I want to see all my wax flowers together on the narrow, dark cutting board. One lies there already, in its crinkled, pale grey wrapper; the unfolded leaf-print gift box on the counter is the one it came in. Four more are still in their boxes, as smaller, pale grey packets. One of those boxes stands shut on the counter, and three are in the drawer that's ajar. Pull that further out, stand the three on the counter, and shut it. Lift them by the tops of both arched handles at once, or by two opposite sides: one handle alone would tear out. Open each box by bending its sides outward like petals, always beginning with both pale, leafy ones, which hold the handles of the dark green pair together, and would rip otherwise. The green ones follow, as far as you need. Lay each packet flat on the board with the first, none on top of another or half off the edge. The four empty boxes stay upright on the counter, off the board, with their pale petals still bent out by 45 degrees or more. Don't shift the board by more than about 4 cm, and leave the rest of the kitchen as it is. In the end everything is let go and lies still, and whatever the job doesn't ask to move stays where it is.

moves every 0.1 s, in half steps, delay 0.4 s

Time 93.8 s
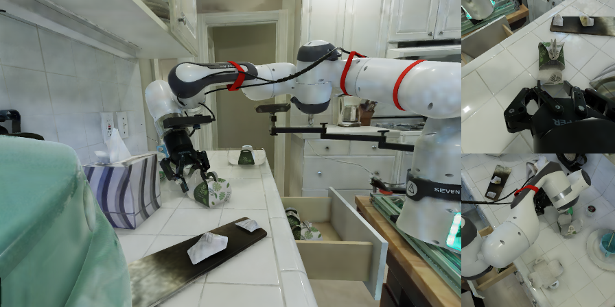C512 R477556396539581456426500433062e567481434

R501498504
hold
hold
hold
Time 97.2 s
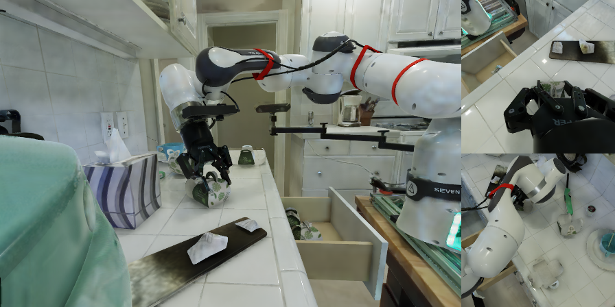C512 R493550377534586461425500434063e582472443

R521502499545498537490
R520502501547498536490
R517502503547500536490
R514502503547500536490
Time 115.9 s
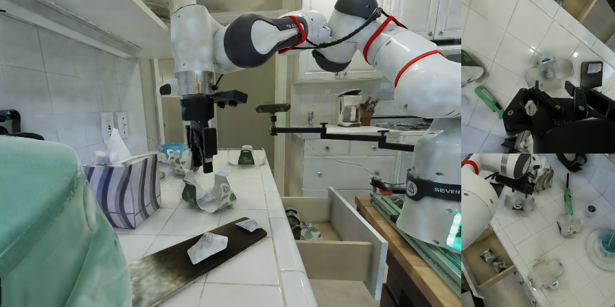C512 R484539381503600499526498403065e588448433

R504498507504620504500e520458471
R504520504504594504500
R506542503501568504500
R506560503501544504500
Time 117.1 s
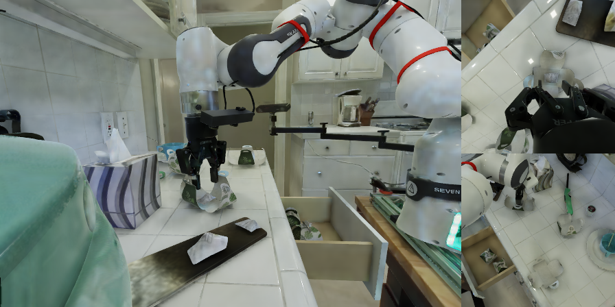C512 R485552383503600501434502425057e586442427

R499528479496502504495
R499520479496500504500
R498516477494500505500
R499514479494500505468
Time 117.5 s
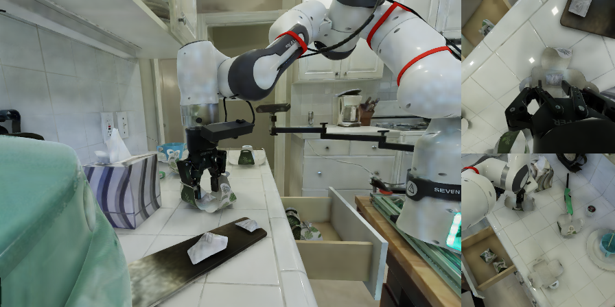C512 R484556384503600502434503425056e584443426

R499514479494500505468
R501514480496502504471
R502510485497502503481
R506510486496500501481
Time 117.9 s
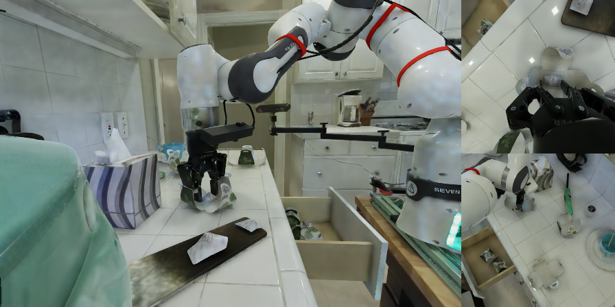C512 R484557383502600502434503425049e584444427

R507510490497500500481
R509510492
R510510493
R510510493
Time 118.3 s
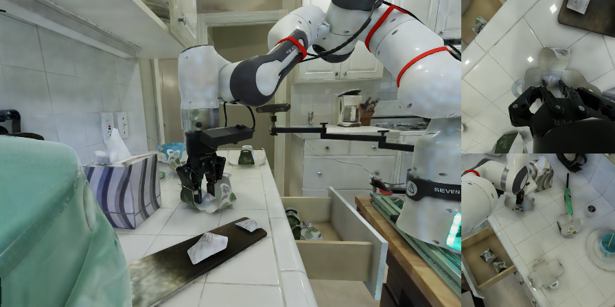C512 R483558382500600501433501426039e584445427

R510510493
R510490493
R510470493
R512426495
R511384500
R514352506
R514336515e556450484
R513378518503498494490e540458482
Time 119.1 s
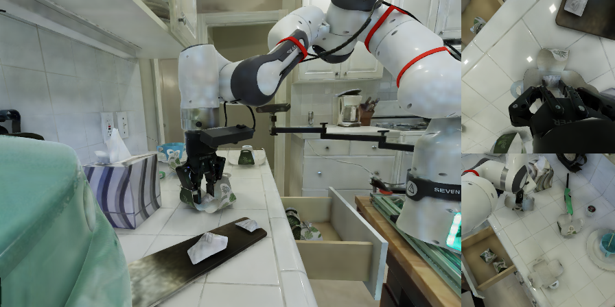C512 R483556380499600500434499425039e585444428

R514424515503496494490
R515466513505496493490
R515482513503496492490
R514484512502498493490
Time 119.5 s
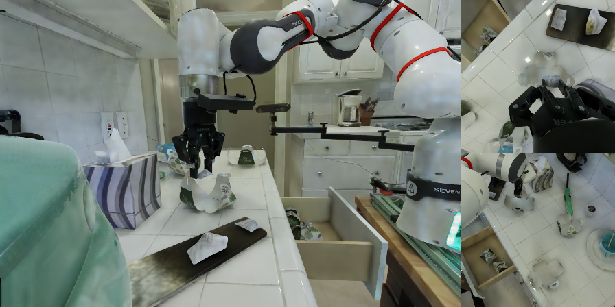C512 R482536379497600498432497427039e590441428

R512484510503498494490
R508484512
R507486510
R504488507
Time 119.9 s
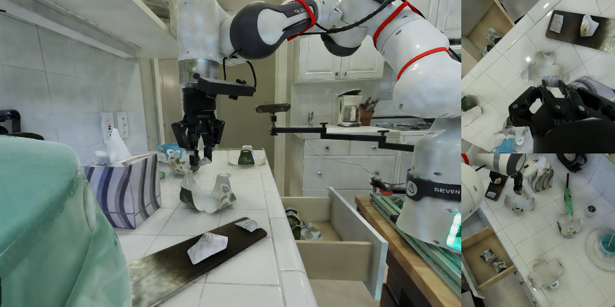C512 R483534379498600498433498426039e592440427

R501494504
hold
hold
hold
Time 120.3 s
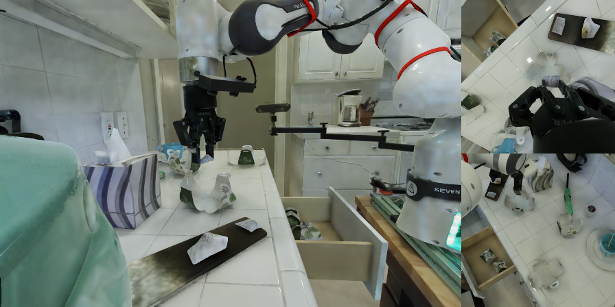C512 R484532381500600500433500426039e592438426

hold
hold
hold
R500502497
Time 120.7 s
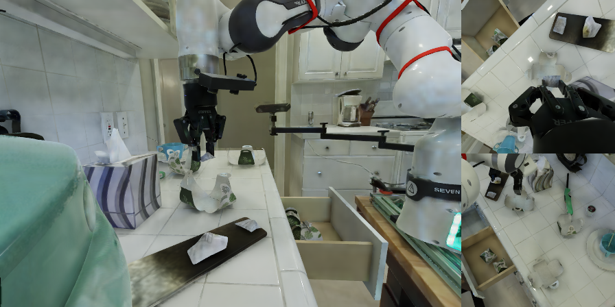C512 R484531381500600501433501426039e593437425

R500502497
R500502497
R500502497
R502504493497494500490e498508507
R505508482499484499490e493512510
R511514462499466499490e485518514
R516518441499446499490e477528516
R519524420500428497490e468536519
R522528406501414499490e458546522
R525530398500404500490e451554524
R527528393499396501490e449560525
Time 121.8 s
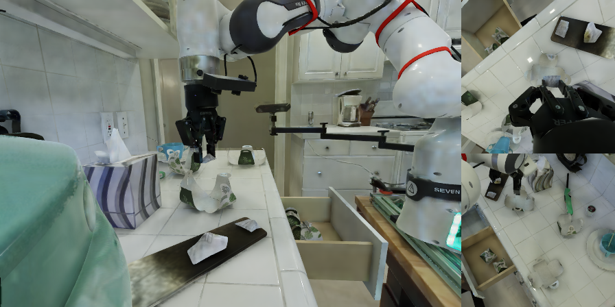C512 R487533377502600499447500415039e591440427

R528526392497394503490e449564525
R528524395497394503490e448568523
R526522402497400506490e450568519
R525518409497408506490e453564517
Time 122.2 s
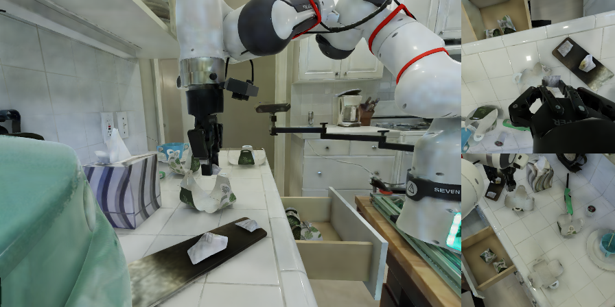C512 R491537362503600501494501400039e586445428

R520514422497420506490e457558512
R515510437497436506490e466550510
R506506456497454506490e474538507
R498502474500474506490e483528505
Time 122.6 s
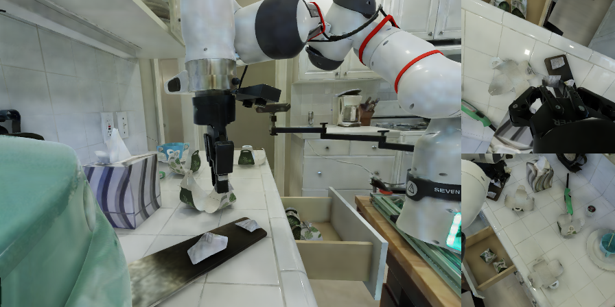C512 R496540349503600501538500408039e580451430

R493500487500486506490
R492498491503494506490
R490498493503496506490
R492498494503496506490
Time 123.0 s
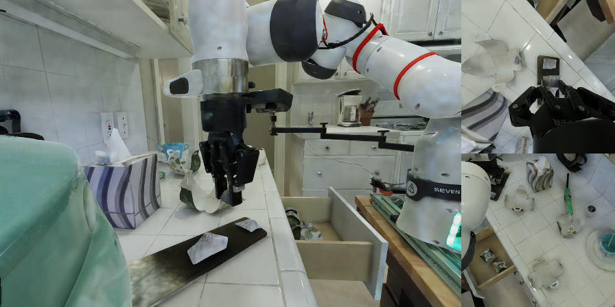C512 R499541342503600499562498421039e577456431

R493498493
R496500496
hold
hold
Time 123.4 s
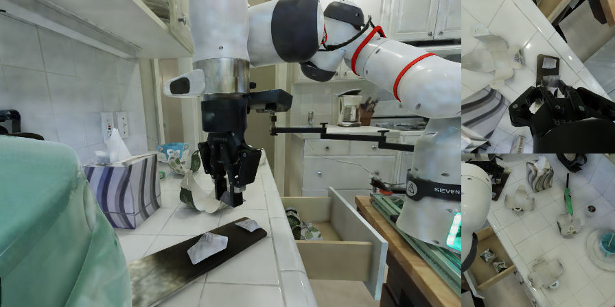C512 R499541341501600500563499423039e576457431

hold
hold
hold
R499524499
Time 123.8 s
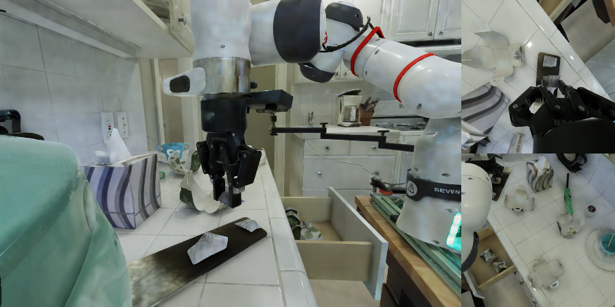C512 R498541341500600500565500424039e575458431

R497544500500504500490
R497560497
R496564493
R498548489
R496540487
R496532490
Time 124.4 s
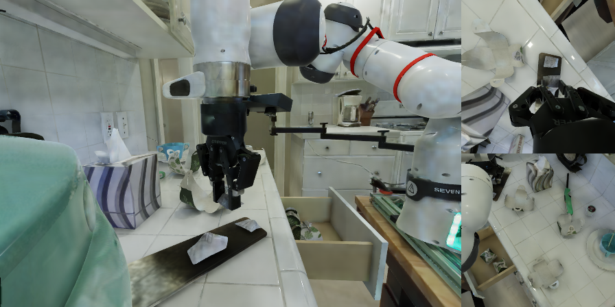C512 R498544342500600502564501423039e575459431

R496532490
R498532491
R498530491
R498528491
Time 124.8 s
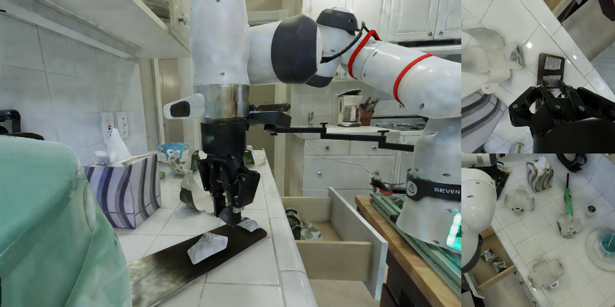C512 R498550341501600502564501423039e573461431

R498526491
R498524491
R498520491
R498516491
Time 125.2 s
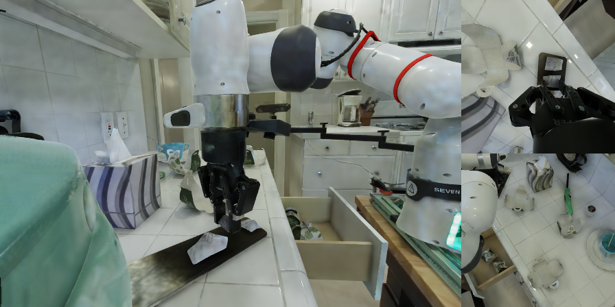C512 R498554341501600502564501423039e572463431

R498512491
R498510491
R499508493499502501517
R499506496499502501517
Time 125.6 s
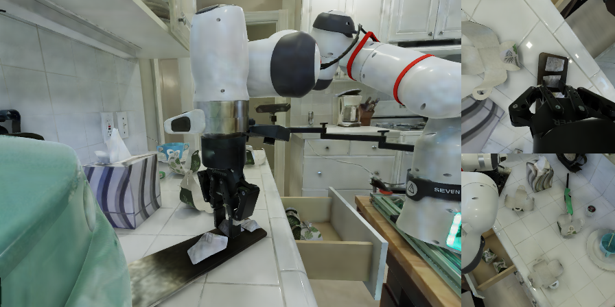C512 R498555341501600502564501423039e572463431

R500502500500502500517
R500500503501500501509
R498498504
R498498504
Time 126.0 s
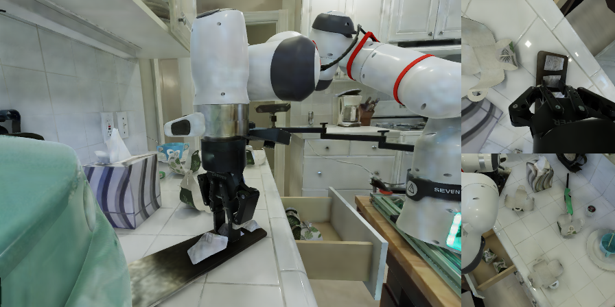C512 R498556340501600500563499422048e572463431

R498498504
R498498504
hold
hold
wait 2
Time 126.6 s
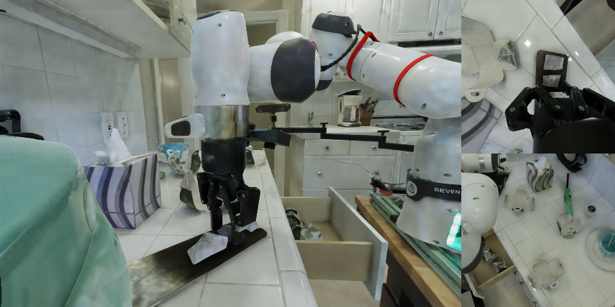C512 R498557340500600500563500422057e572463431

hold
hold
hold
R501454499
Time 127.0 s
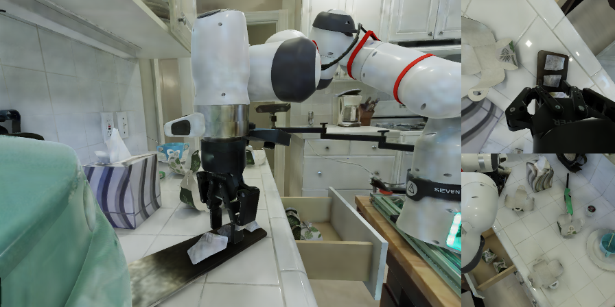C512 R498556340500600500563501422057e572462431

R500406497
R515376522499504499505
R530362554502508496505
R546402585502512496500
R558446599502512496500
R568480603500512494500
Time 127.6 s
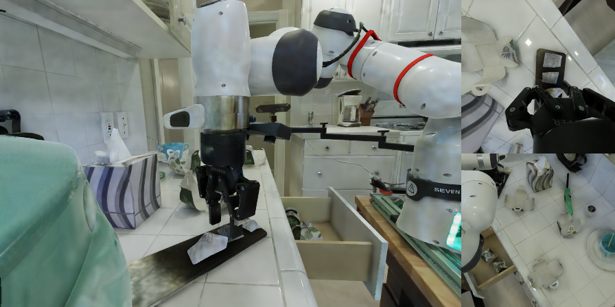C512 R497548339498600499563500422058e574460432

R559492576500508494500
R558492572499508496500
R558488569496510496500
R562486576496512496500
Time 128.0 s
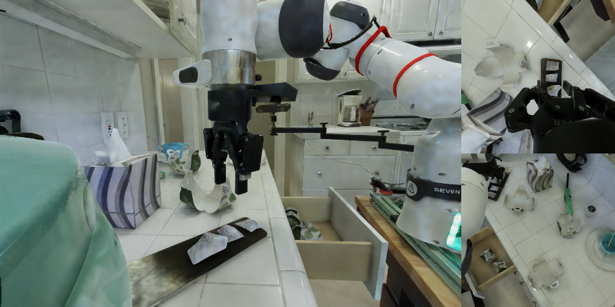C512 R502538350498600501557502418062e584455436

R553482563494510497500
R554482564493510498495
R557482567493512498495
R559482576493512498500
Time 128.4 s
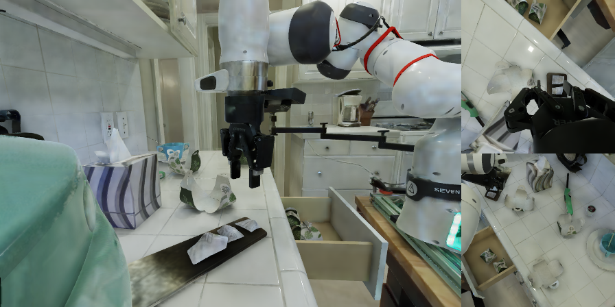C512 R510539363499600503551503414062e597455442

R549480561494510500500
R550480563494510500500
R551478567496510501500
R555480577496510501500
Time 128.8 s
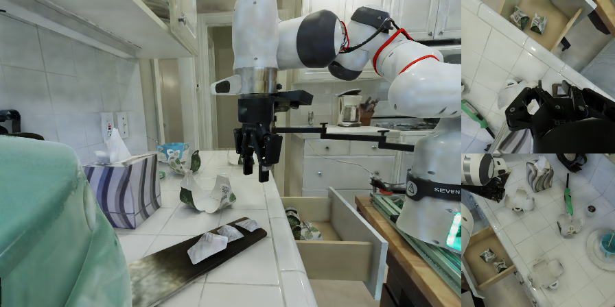C512 R516540371501600503546502411057e606456445

R543478564494508503500
R544478568494508503500
R545478573496508504500
R551478581496510504500
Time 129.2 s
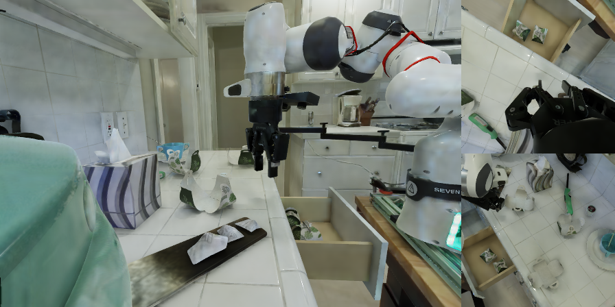C512 R522541381502600503540502408057e618458448

R540478567497508506500
R543478570497508506500
R544478574498508507500
R548478584498510507500
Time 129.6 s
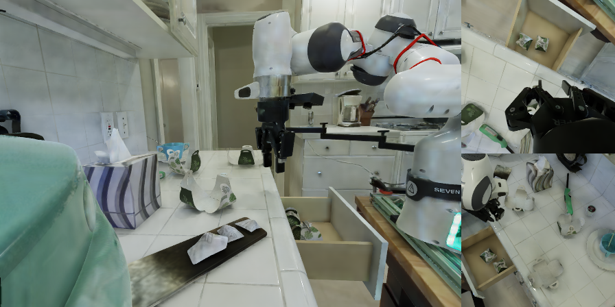C512 R529541390503600501534500406057e630461449

R538478571498508507500
R540484572500508508494
R542488575501510507494
R548494584501512507500
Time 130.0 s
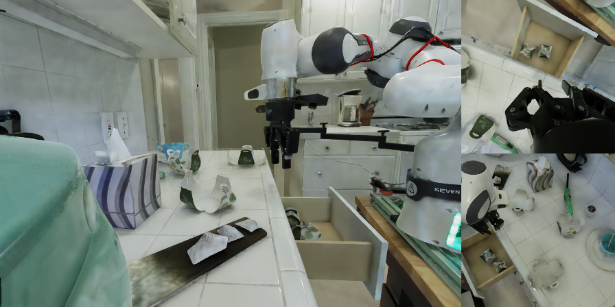C512 R536542400504600500528499404057e642464448

R538492568500508506500
R536510565505514506500
R534530561512520508500
R529534552514522506500
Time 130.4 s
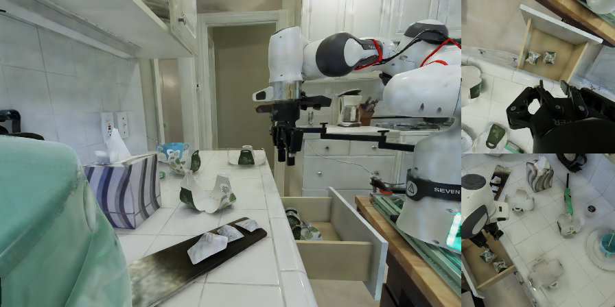C512 R542543410503600500522500402051e653467446

R525548542517526506491
R516554535518530508491
R512558530519530509493
R505538523515522508500
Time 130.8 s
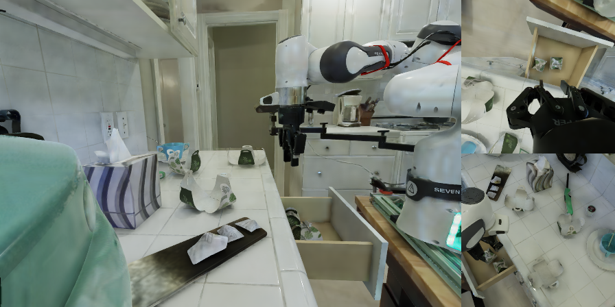C512 R548548419504600505514505401051e661469443

R503530521515518508495
R500524524514518506495
R500526524514516506500
R499522523513514505500
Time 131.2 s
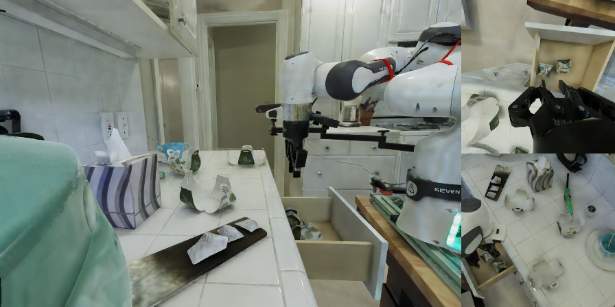C512 R551558422504599513501513401041e663469442

R495516521511512506500
R491512517511512506500
R488510517510510505500
R487508515510508505500
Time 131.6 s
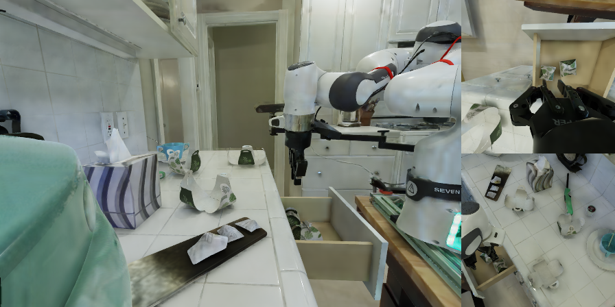C512 R553563423505598517495518402036e662468442

R485508514510508505500
R485506514508508506500
R484500512505506506500
R484494512505504506500
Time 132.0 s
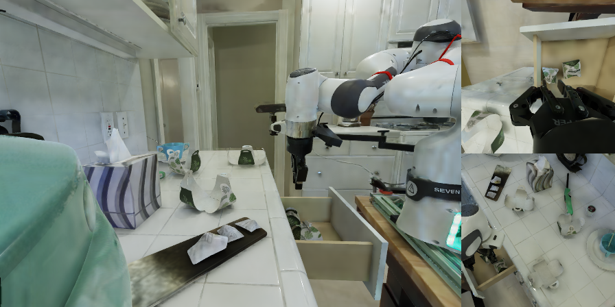C512 R554567424506598521490521403036e661467442

R483492511505502506500
R483490511505502506500
R481490509503502506500
R481490509503502506500
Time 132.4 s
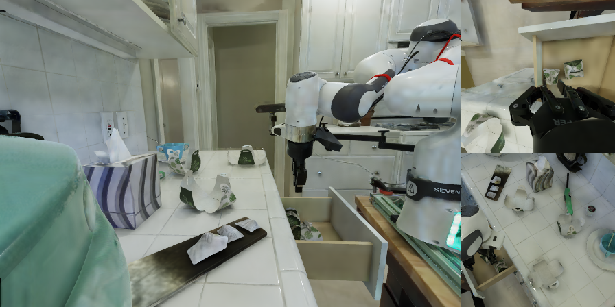C512 R554568425506597522488523403036e660467442

R484490509
R487492507
R490492507
R493494504
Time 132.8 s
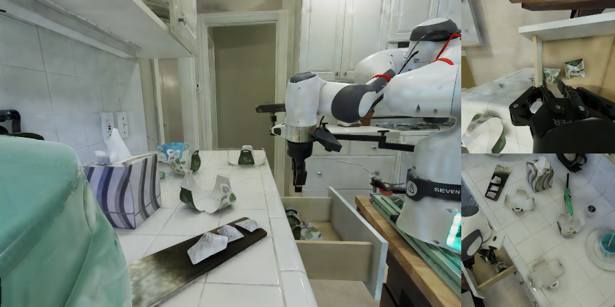C512 R554568425505597523487523404036e660466442

R496494501
R499496499
hold
hold
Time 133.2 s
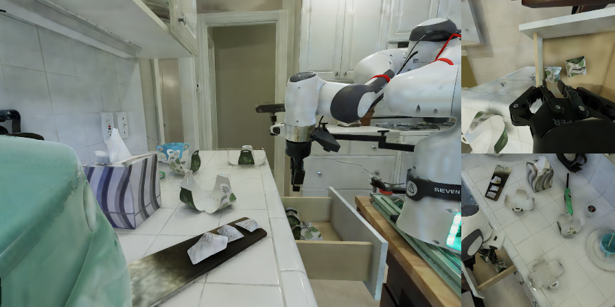C512 R552568426504597524487524404036e660466442

hold
hold
hold
hold
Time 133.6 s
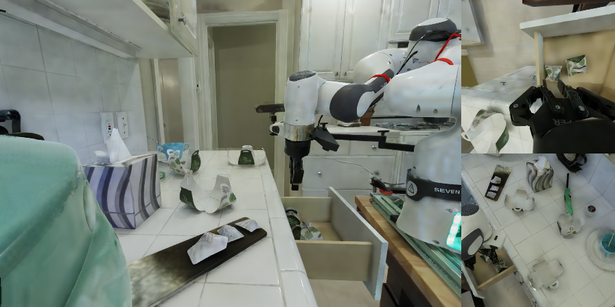C512 R552567426504597524487524404036e660466442

hold
R504500499
R504500499
R506500500
R502530496
R496560493501502499500
R490588490501504499500
R486576491
R480574496
R480572505
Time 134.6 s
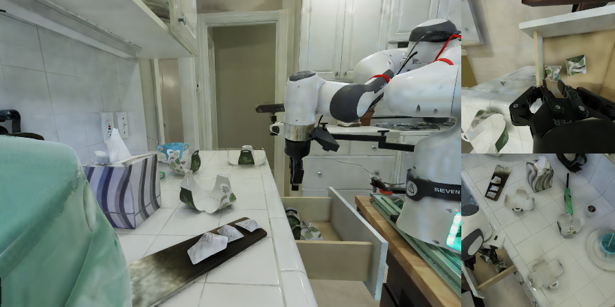C512 R552569426504597524486524404036e658468444

R484572509
R490568512
R490548510
R490530507
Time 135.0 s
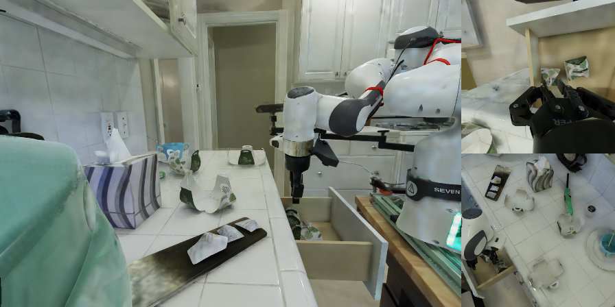C512 R552580424506597524485525404036e653471447

R487518504
R487512501
R489512500498500504464
R489512500498500504464
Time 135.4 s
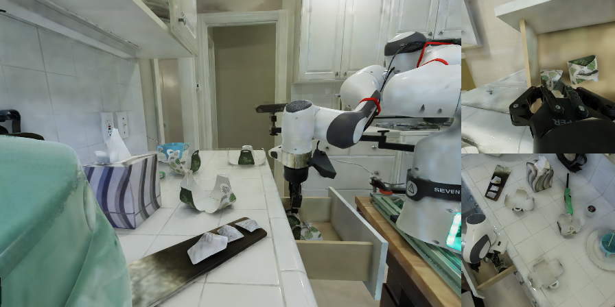C512 R552587425507597524485525404036e650473449

R493510501500500503468
R496506501500500503478
R499502501501500501487
hold
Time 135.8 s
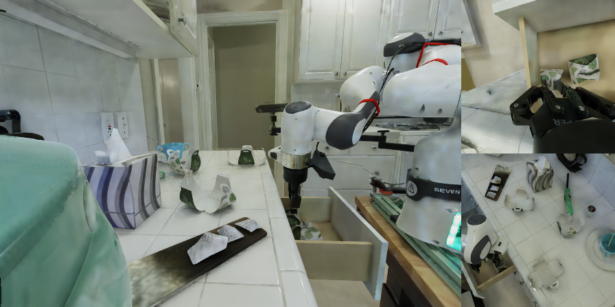C512 R551588425506597524484524404023e649473450

hold
hold
hold
hold
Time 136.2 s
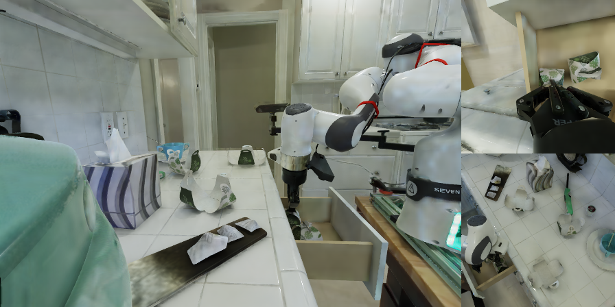C512 R550589425504597524484524404002e649473450

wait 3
R503478500
R503458500
R506418497
R516388499
R528368501
R538362506500498494499
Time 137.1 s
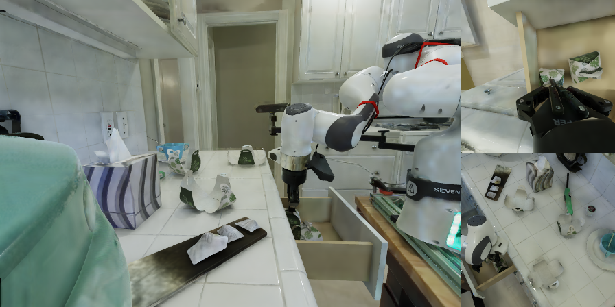C512 R550587426504597524484525404002e649472449

R538402506499498493499
R534444507499498493499
R530478505497498494499
R523490504497498494499
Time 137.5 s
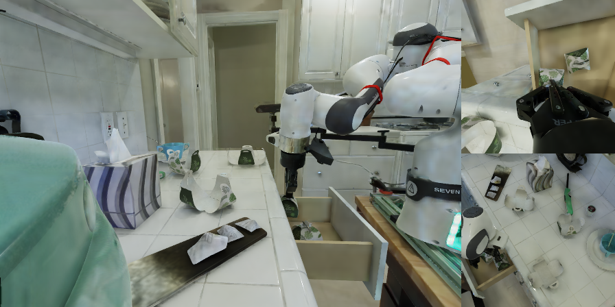C512 R549568425502597524483524405002e654466445

R521490505497500494499e519500491
R520488506497500494499
R515488508
R510492507
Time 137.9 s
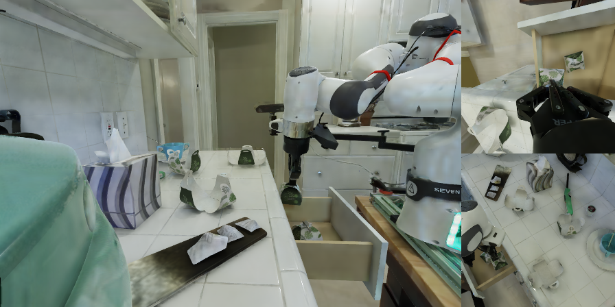C512 R550565425503597525483525405002e658463442

R504496502
hold
R499500496
R497500497
